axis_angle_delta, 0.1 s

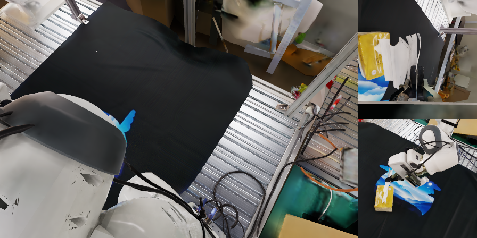R 42 560 217, 67 43 -61, 51 33 79, 0. Camera 12 -28 859, 33 25 -91, 55 -83 -3

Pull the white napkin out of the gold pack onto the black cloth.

position: 2.4 -0.8 -0.5; rotation: 0.09 0.66 -0.74 7.9; gripper: 0.0
